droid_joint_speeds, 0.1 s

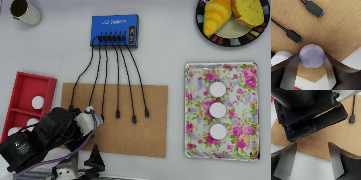R joints 84 106 55 3 60 44, 173 78 69, 89 25 -38, 27 -96 0, 65. L joints -39 92 52 -33 3 16, 233 115 27, 19 -24 -95, -83 -56 -2, 48. Camera 300 -206 705, 11 19 -98, 2 -98 -19

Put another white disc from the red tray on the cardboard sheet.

[0.00, 0.00, 0.00, 0.00, 0.00, 0.00, 0.26, 0.00, 0.00, -0.01, 0.02, 0.01, 0.00, 0.62]
